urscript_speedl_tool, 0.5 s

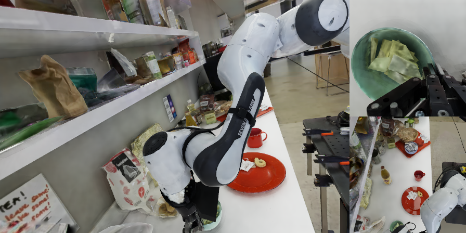R -75 487 401, 7 98 16, -38 18 -91, 5. Camera 537, -9 29 95, 95 31 0

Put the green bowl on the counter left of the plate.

speedl(in_tool([0.000, 0.000, 0.000, -0.01, -0.01, 0.00]), a=5)
rq_move(174)
